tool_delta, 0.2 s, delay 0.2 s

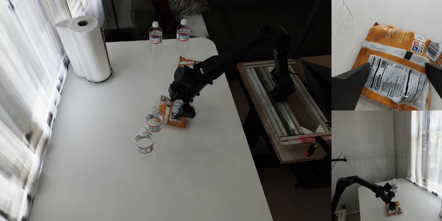R 35 812 655, -55 83 -10, -18 0 98, 86. Camera 848, 0 78 62, 100 0 0

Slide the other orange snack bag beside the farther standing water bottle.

R510524508497500504501
